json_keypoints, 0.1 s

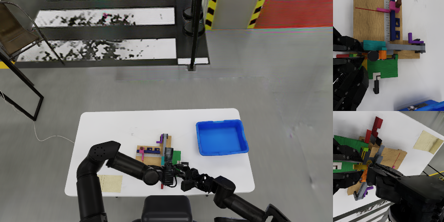R 354 -49 108, 48 70 -53, 79 -7 62, 20. L 354 -5 121, 37 3 -93, -5 -100 -6, 10. Camera 55 -30 1339, 49 2 -87, 1 -100 -2
{"right": {"points": [296.0, -132.5, 172.1, 337.8, -47.6, 95.6, 369.3, -50.4, 120.3]}, "left": {"points": [309.5, -9.3, 232.6, 353.0, -20.5, 120.4, 354.7, 9.7, 122.1]}}

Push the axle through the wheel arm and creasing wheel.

{"right": {"points": [286.2, -146.0, 184.0, 328.4, -61.2, 107.6, 360.1, -64.1, 132.5]}, "left": {"points": [307.9, -11.1, 253.1, 351.5, -22.4, 141.0, 353.1, 6.8, 142.5]}}
